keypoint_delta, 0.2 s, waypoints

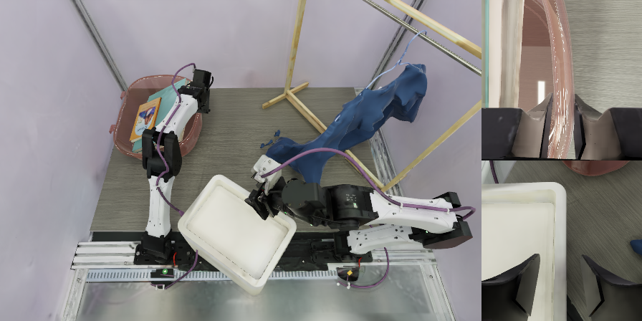R 21 641 266, -75 41 52, 57 -2 82, 49. L -189 854 733, -14 77 63, 99 17 2, 18. Camera 956, -2 87 49, 100 2 0

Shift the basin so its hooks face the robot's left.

R500500500497500496502500504 L499503500477497498512503498
